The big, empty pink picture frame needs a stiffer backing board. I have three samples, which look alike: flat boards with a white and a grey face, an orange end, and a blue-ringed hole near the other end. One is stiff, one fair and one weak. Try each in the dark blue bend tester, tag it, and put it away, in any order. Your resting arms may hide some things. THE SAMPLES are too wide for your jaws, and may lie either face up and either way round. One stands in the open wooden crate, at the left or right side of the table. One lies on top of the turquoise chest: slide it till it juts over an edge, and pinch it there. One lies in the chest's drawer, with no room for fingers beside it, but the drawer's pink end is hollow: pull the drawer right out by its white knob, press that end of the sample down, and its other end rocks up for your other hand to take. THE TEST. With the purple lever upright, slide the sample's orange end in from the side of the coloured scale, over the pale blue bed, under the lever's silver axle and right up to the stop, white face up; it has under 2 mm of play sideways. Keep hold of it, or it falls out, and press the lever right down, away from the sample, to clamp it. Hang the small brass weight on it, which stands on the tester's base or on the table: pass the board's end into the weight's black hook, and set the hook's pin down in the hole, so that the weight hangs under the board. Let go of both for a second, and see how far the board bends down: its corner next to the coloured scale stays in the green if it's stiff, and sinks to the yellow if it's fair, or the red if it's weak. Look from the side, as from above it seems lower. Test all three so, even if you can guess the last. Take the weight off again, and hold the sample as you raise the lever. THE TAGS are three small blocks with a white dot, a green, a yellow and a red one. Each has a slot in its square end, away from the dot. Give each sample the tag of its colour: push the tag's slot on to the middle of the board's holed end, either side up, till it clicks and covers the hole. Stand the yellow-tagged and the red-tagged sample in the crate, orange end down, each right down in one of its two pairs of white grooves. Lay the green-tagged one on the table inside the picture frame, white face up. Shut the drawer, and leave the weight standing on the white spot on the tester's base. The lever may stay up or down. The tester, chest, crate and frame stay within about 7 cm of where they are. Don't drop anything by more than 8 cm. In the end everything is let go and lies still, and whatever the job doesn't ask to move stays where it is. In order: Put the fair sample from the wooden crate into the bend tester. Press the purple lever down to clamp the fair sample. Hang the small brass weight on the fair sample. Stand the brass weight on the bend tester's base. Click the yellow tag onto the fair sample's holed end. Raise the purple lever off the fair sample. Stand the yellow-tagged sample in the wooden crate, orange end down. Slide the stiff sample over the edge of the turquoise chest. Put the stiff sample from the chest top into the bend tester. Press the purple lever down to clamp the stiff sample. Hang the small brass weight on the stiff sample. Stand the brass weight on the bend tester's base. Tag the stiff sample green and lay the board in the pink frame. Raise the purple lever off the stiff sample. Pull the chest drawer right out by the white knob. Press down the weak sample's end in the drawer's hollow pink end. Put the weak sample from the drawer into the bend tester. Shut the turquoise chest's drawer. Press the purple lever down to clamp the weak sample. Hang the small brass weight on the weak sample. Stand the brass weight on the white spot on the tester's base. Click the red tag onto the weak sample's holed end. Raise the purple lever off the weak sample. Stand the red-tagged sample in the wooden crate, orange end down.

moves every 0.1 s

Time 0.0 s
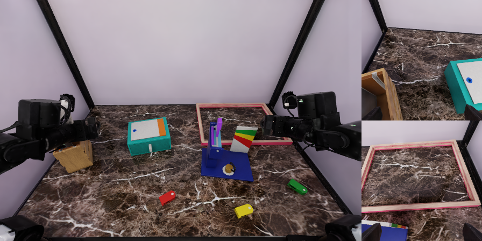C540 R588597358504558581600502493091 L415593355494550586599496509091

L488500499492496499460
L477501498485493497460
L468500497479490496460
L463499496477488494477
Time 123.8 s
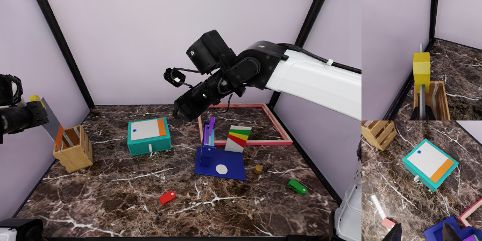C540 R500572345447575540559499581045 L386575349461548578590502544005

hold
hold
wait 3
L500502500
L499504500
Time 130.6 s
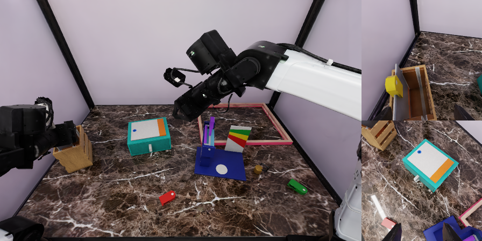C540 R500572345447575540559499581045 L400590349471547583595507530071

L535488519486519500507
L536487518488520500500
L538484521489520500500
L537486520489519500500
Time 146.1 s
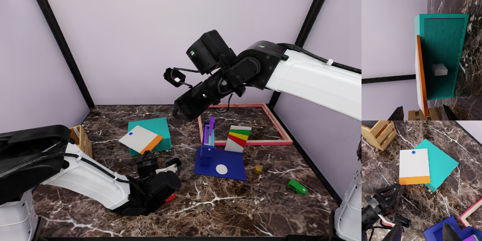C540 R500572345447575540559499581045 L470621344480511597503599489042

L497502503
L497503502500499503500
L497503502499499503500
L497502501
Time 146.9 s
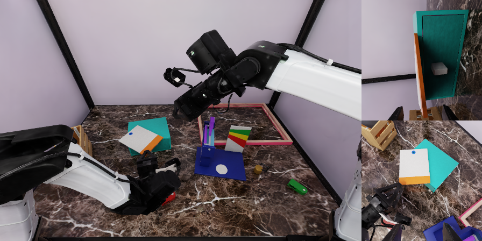C540 R500572345447575540559499581045 L469622344478511597500599488042

hold
hold
L502499500
L502499500
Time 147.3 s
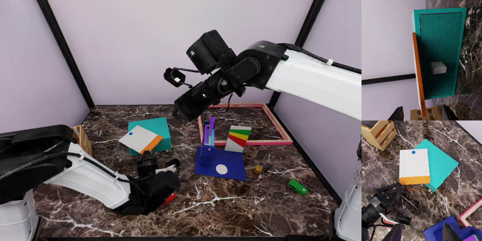C540 R500572345447575540559499581045 L468622344478511597498599488042

L502498500
L502498501
L502498501
L501499506
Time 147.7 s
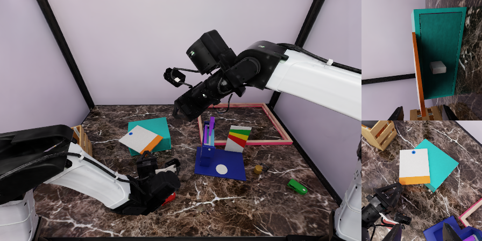C540 R500572345447575540559499581045 L468622344478511597499599488042

L500500512
L499500516
L498503516
L499507513499503502500
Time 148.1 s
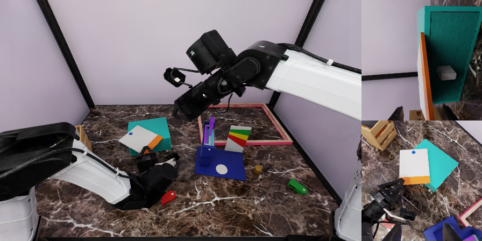C540 R500572345447575540559499581045 L467620349475510596503600491042

L500508507498504502500
L501508506498504502500
L501507506498504502500
L500507508498504502500
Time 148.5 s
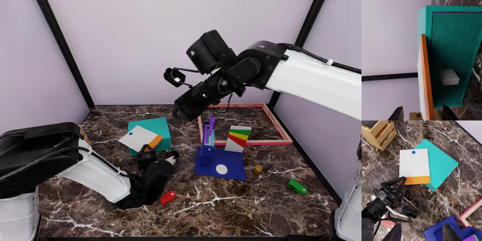C540 R500572345447575540559499581045 L467620351475509596503600491042

L499509509498504503500
L500508506498504503500
L501507503498505502500
L502507500498505502500
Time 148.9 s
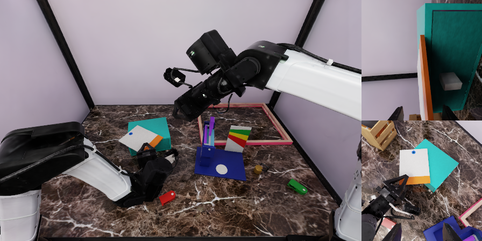C540 R500572345447575540559499581045 L466621353475509596503600491042

L502507499497505502500
L502507500497504502500
L502507499497504502500
L501506499498503503500
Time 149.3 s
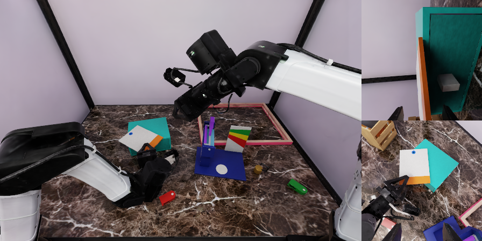C540 R500572345447575540559499581045 L467622353477510597502599490042

L500505499498502503500
L500502500
hold
hold
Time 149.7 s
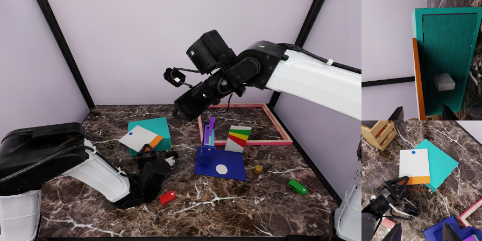C540 R500572345447575540559499581045 L467623353479511597500599489042

hold
hold
R508499502503493503515 L500500500500500500460
R516498504507487506515 L500500500500500500460
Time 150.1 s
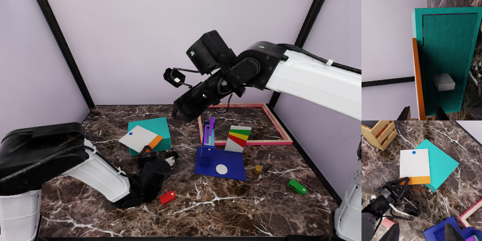C540 R500573345446575539557499582054 L467622353478510597501599489016

R519496502509483507510 L501485500501500499473
R519486503512483509500 L502474500500501500495
R511478500514482511500 L503460500499502500495
R505483497512484509500 L504459500500502499495
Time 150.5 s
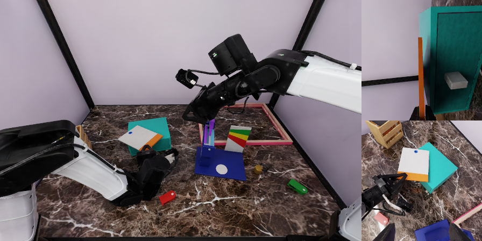C540 R507572346437569537547495588060 L467617353479511597500599489005

R509487496513483509500 L506462491500510498496
R514488497516481509500 L508468482501517497496
R520489495519479510500 L509474475502524498496
R522484493522478511500 L512473473503528496496
